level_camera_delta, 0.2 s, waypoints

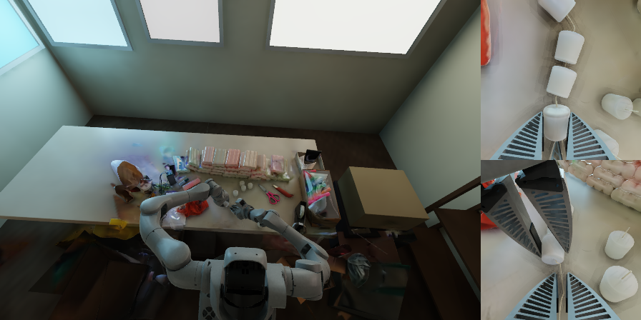R -16 1306 621, -51 70 50, 70 0 71, 12. L -65 1291 647, 19 96 19, 67 -27 69, 35. Camera 1327, 2 78 63, 100 -3 0

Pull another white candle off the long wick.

R501499501500500499488 L500500500500500499494
